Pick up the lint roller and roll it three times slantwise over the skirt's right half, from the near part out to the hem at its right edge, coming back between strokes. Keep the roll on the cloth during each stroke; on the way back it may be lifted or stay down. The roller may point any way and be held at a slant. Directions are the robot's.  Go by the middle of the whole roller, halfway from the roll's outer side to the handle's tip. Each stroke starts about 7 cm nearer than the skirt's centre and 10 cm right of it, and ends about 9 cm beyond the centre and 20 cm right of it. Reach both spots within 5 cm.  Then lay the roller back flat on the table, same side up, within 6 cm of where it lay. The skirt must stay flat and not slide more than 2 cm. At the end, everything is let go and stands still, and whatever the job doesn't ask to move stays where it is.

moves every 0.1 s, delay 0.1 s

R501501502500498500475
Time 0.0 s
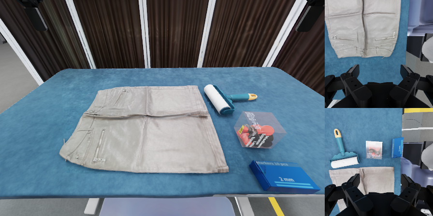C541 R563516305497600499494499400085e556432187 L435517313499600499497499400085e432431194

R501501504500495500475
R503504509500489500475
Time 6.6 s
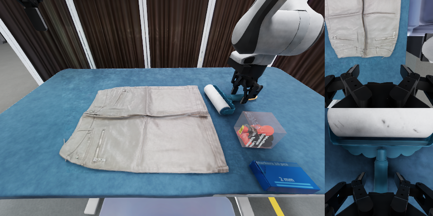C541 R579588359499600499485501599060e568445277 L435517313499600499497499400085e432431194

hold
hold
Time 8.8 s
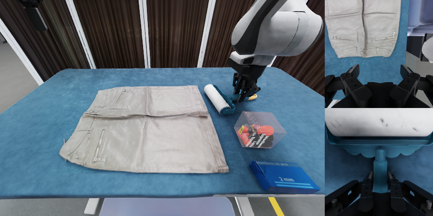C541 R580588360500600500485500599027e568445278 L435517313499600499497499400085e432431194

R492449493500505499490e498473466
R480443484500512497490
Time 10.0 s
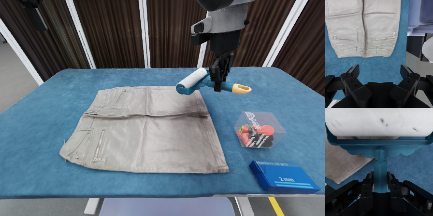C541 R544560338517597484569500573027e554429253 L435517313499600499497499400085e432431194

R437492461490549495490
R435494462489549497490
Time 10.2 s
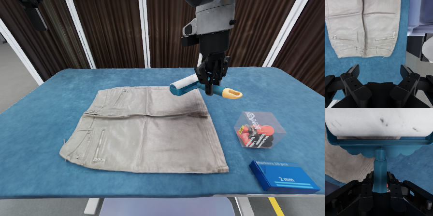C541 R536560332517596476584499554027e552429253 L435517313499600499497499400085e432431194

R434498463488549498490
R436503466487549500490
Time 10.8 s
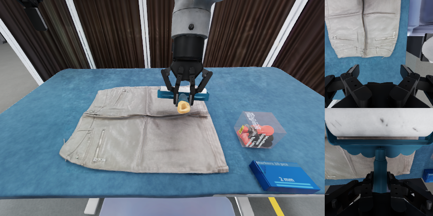C541 R511560316493590456598499482027e549430254 L435517313499600499497499400085e432431194

R468517484491532504490
R477515489494524504490
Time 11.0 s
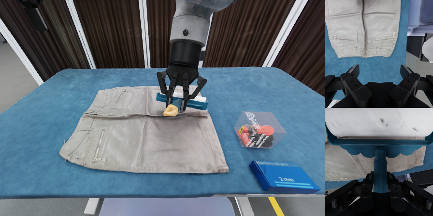C541 R506562314483587454593499464027e548430255 L435517313499600499497499400085e432431194

R483513493495518503490
R487516497497511502490
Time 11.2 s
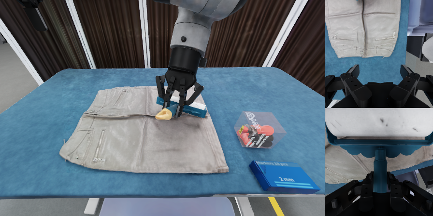C541 R504565312477586454589499454027e548431256 L435517313499600499497499400085e432431194

R489521499498507502490
R490522500499505503490
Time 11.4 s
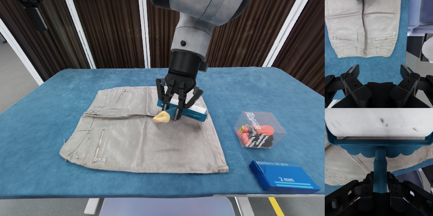C541 R503567312475585454587499451027e548431257 L435517313499600499497499400085e432431194

R490521500498504503490
R490515500498503503490
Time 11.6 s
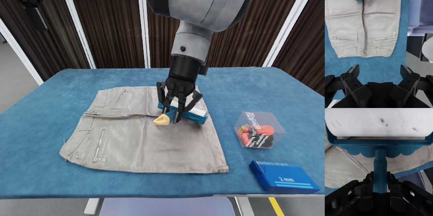C541 R503570312475585454586498449027e548432259 L435517313499600499497499400085e432431194

R490508500499503503490
R489503501499502503490
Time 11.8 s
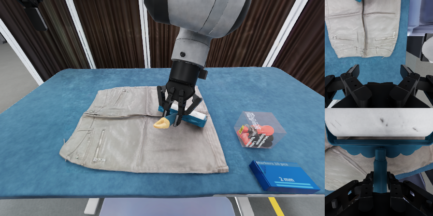C541 R504572311475585454586498449027e548433260 L435517313499600499497499400085e432431194

R489502501499502503490
R489502501499502503490
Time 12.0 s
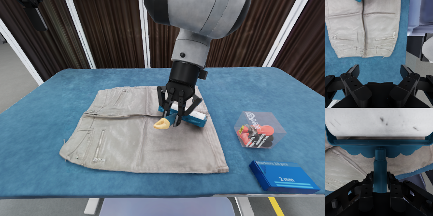C541 R504572311475585454586498449027e548433261 L435517313499600499497499400085e432431194

R489502501499502503490
R490502501499501503490
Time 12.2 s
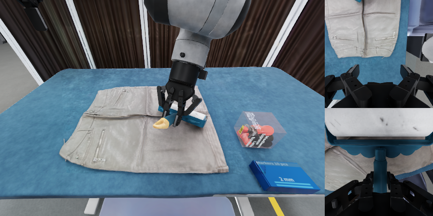C541 R503572311474585454585498448027e548433261 L435517313499600499497499400085e432431194

R492502501
R494503501
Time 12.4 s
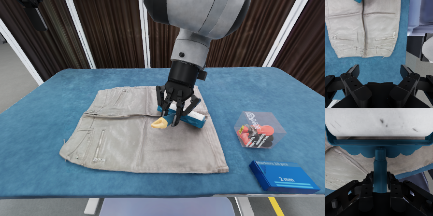C541 R502572311472584454585499447027e548433261 L435517313499600499497499400085e432431194

R497503501
R498502501
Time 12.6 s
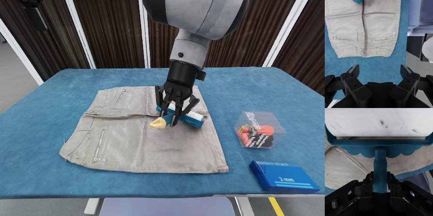C541 R501572311472584454585499447027e547433261 L435517313499600499497499400085e432431194

hold
hold
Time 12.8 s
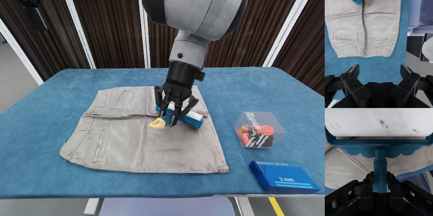C541 R501572312472584454585500447027e547434262 L435517313499600499497499400085e432431194

hold
hold
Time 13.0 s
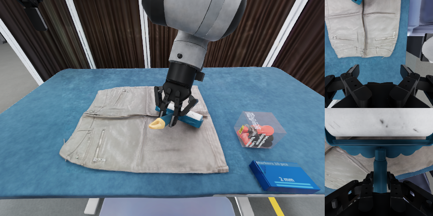C541 R501573312472584454585500447027e547434262 L435517313499600499497499400085e432431194

hold
R507512509
R513524518
R525524537
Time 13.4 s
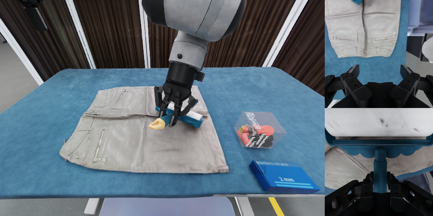C541 R501573312471584454585500447027e547434263 L435517313499600499497499400085e432431194

R536520552
R544513565
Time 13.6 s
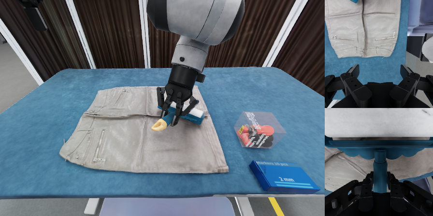C541 R503577317471584455585501447027e547437267 L435517313499600499497499400085e432431194

R549507570
R550503570
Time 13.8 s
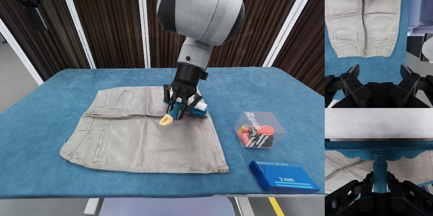C541 R507578324470584455585502447027e548439271 L435517313499600499497499400085e432431194

R549502569
R542500559
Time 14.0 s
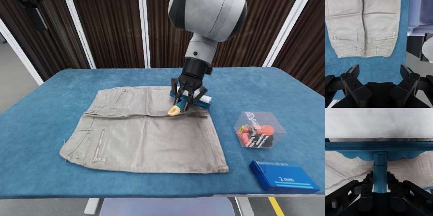C541 R516579337469584455584502446027e550444278 L435517313499600499497499400085e432431194

R536499550
R516482516499498498490
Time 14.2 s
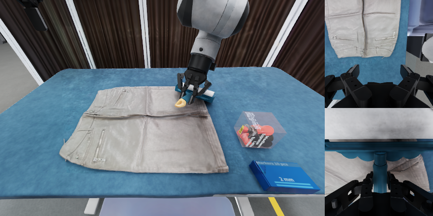C541 R521579346469584455584502446027e552449282 L435517313499600499497499400085e432431194

R498465486499498497490
R478461452499498497490
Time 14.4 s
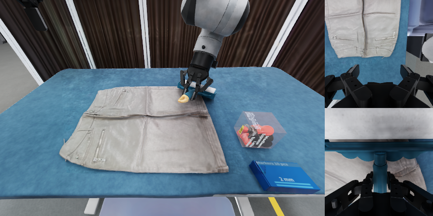C541 R523579351469584455584503446027e553451284 L435517313499600499497499400085e432431194

R465460429499499497490
R458468411500500496490
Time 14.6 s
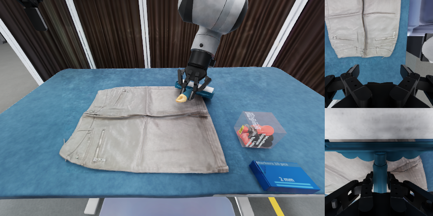C541 R521577348469583454585503447027e552450283 L435517313499600499497499400085e432431194

R457477404501502496490
R464494408502503496490
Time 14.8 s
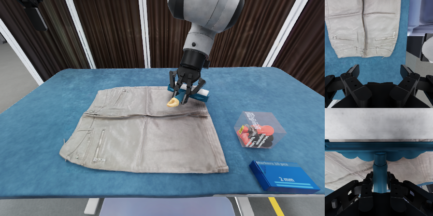C541 R512574338469582452586502449027e550444277 L435517313499600499497499400085e432431194

R471508416502503496490
R494518454502503496490
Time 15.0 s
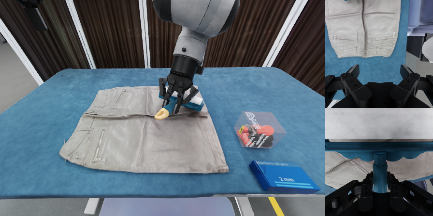C541 R502574322470582452586502450027e547439270 L435517313499600499497499400085e432431194

R514523489502503496490
R532514528501504497490
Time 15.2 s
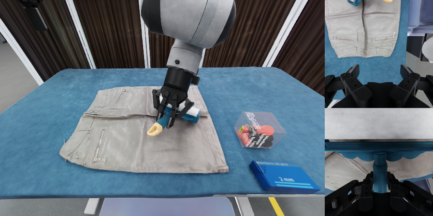C541 R499578314471583452587501450027e546437267 L435517313499600499497499400085e432431194

R542506552501504498490
R550504565
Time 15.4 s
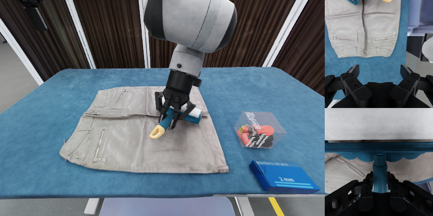C541 R501580315471584454586501449027e546438268 L435517313499600499497499400085e432431194

R553503569
R551502569
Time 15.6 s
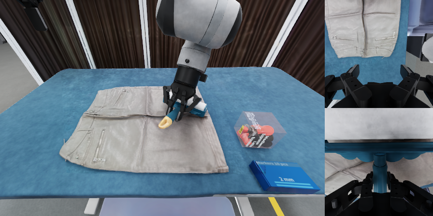C541 R509580327470585456584502446027e548441273 L435517313499600499497499400085e432431194

R549502568498498498490
R542501558498498498490
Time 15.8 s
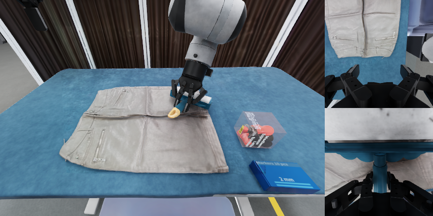C541 R516581337469584456584502446027e550445278 L435517313499600499497499400085e432431194

R536499550498498498490
R515482516498498498490
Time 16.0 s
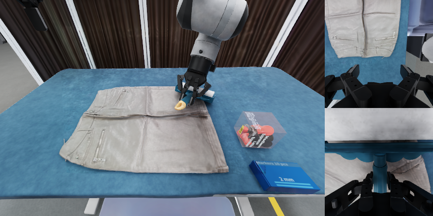C541 R520581344469584456584502446027e552448282 L435517313499600499497499400085e432431194

R498465487498498498490
R478461453498498497490
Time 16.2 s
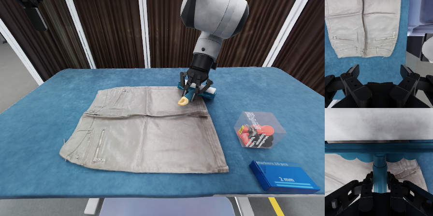C541 R523581350468584455584503446027e553451285 L435517313499600499497499400085e432431194

R465460430499498497490
R458468412500500496490
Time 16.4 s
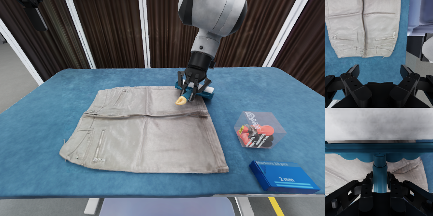C541 R519578346469583453585502448027e552449282 L435517313499600499497499400085e432431194

R456477404501502496490
R463494408502503496490
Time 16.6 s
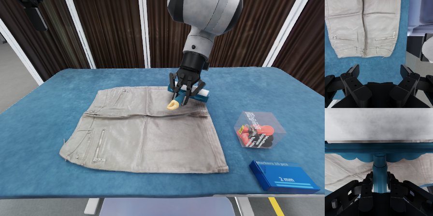C541 R510575335469582452586502449027e549444276 L435517313499600499497499400085e432431194

R471508416502503496490
R494518454502503496490
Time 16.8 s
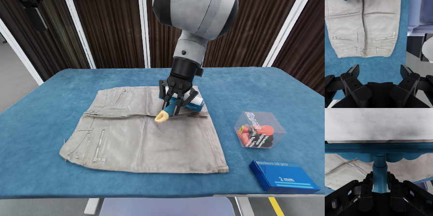C541 R502576322470582452586502449027e547439271 L435517313499600499497499400085e432431194

R514523489501503496490
R532513528501504497490
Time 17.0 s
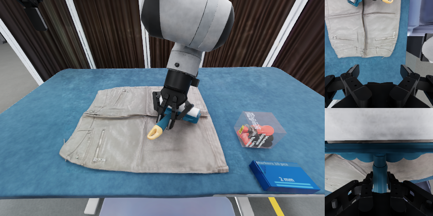C541 R499580313471583452587501450027e545438268 L435517313499600499497499400085e432431194

R542507553501504498490e519516526
R551504565e522522532
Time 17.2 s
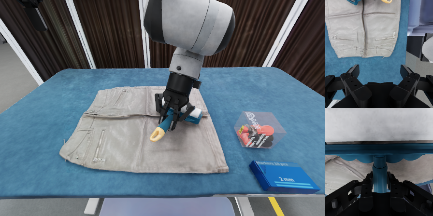C541 R502582317471584454585501448027e546439270 L435517313499600499497499400085e432431194

R553503569
R551502569
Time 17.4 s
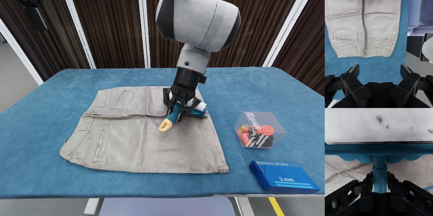C541 R509582327470585456584502446027e549442274 L435517313499600499497499400085e432431194

R548501568498499498490
R541500558498498498490
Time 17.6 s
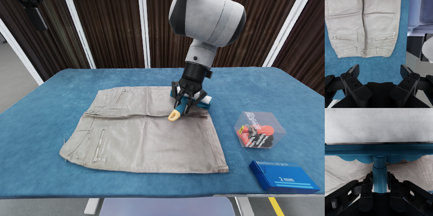C541 R516582337469584456584502446027e551446279 L435517313499600499497499400085e432431194

R535499550498498498490
R523482530498498498490
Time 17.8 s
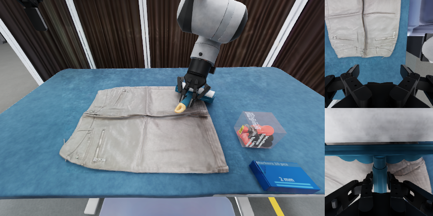C541 R521583346469584456584502445027e553450283 L435517313499600499497499400085e432431194

R514465513498498498490
R509465503499498497490
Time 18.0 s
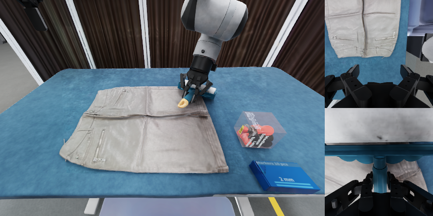C541 R524582351468584455584503445027e554453286 L435517313499600499497499400085e432431194

R508470499499498497490
R510477496500498496490
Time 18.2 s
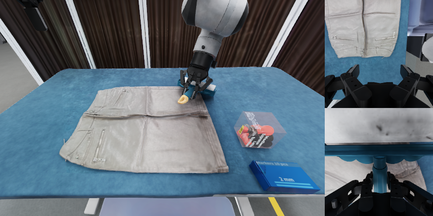C541 R523579352468583455584503446027e554453286 L435517313499600499497499400085e432431194

R510482495500499496490
R510484495500499496490
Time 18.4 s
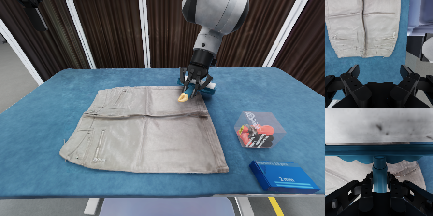C541 R523578353468583455584503446027e554452286 L435517313499600499497499400085e432431194

R510484495500499496490
R509485495500500496490
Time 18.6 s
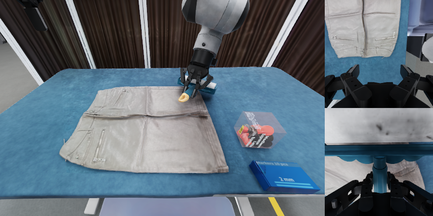C541 R524577353469583454585502447027e554452285 L435517313499600499497499400085e432431194

R506488495499501497490
R504493495
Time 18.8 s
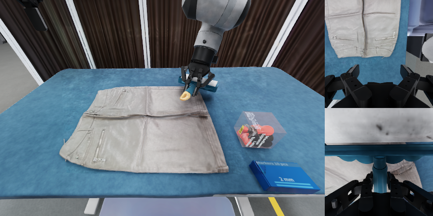C541 R525575352471584454585501448027e554451284 L435517313499600499497499400085e432431194

R502499496
R501503497
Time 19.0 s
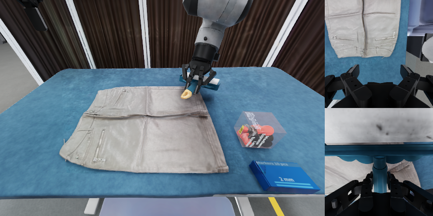C541 R526573352472584454585500447027e555449283 L435517313499600499497499400085e432431194

R500504499
R499503501
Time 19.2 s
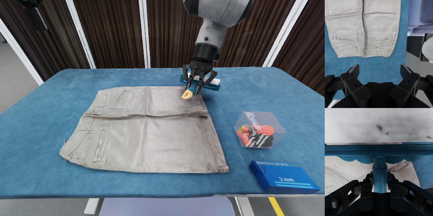C541 R526573351472584453585499447027e555449283 L435517313499600499497499400085e432431194

R498502503
R498502504
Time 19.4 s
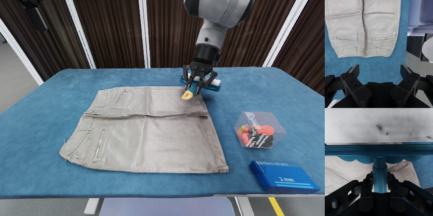C541 R526574350472584453585499447027e555449283 L435517313499600499497499400085e432431194

R499502504
R500502504
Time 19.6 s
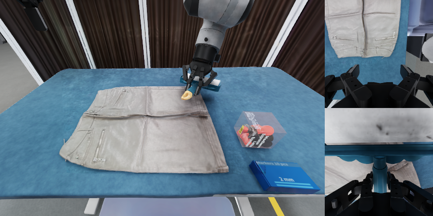C541 R526574350472584453585499447027e555449283 L435517313499600499497499400085e432431194

R500502503
R500502503
